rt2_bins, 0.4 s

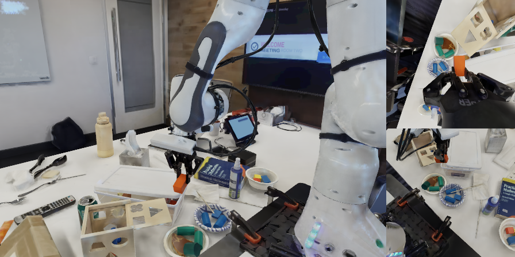R 416 104 211, 0 0 -100, 93 36 0, 31. Camera -105 556 632, 69 -65 -33, -68 -74 3

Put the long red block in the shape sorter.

0 134 148 127 129 127 128 255
